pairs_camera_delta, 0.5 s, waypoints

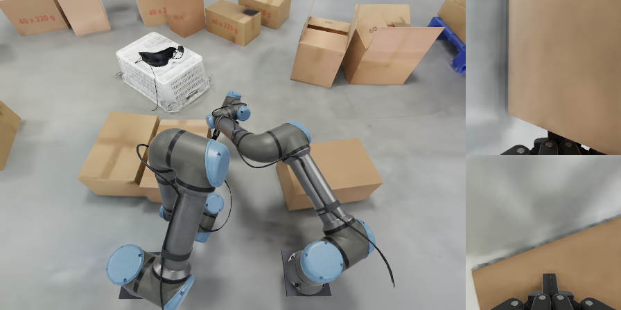R -120 -73 1429, -40 82 41, -7 42 -90, 0. L -145 205 1228, -26 5 96, 8 -99 8, 0. Camera 1222, 0 -56 -83

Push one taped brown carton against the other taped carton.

R: position x=-14 y=-7 z=-6 rotation rx=+0.4 ry=-0.8 rz=+0.4 | L: position x=-11 y=-8 z=-5 rotation rx=+0.4 ry=-0.5 rz=-0.1 grip=-1
